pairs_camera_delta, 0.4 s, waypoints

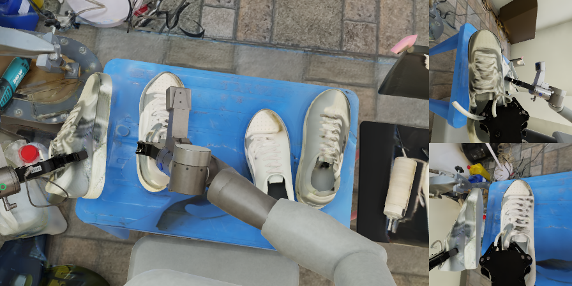R -146 4 1188, -41 -17 90, 89 12 43, 12. L -286 30 1142, 81 -29 50, 46 -22 -86, 19. Camera 1269, 0 -25 -97

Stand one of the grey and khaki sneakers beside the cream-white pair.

R: position x=-5 y=+8 z=+22 rotation rx=+0.2 ry=-0.1 rz=-0.2 grip=-12 | L: position x=+0 y=+0 z=+0 grip=-19
